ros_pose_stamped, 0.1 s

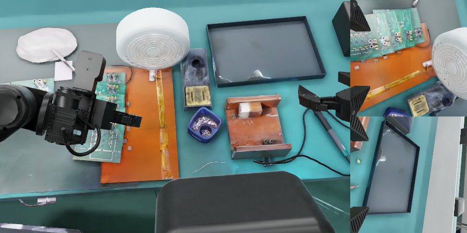R 484 -340 143, 78 22 -58, 28 -96 0, 108. L 420 169 153, 40 -15 -91, -34 -94 1, 94. Camera 30 53 911, 44 -3 -90, -8 -100 0
right_pose: {position: {x: 0.4836, y: -0.3400, z: 0.1434}, orientation: {x: -0.881, y: -0.126, z: -0.452, w: 0.062}}
right_gripper: {position: 0.1078}
left_pose: {position: {x: 0.4197, y: 0.1686, z: 0.1533}, orientation: {x: 0.962, y: -0.168, z: 0.214, w: 0.040}}
left_gripper: {position: 0.0937}

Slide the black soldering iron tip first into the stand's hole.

right_pose: {position: {x: 0.4826, y: -0.3403, z: 0.1409}, orientation: {x: -0.881, y: -0.127, z: -0.451, w: 0.062}}
left_pose: {position: {x: 0.4193, y: 0.1687, z: 0.1524}, orientation: {x: 0.962, y: -0.169, z: 0.213, w: 0.040}}
left_gripper: {position: 0.0945}
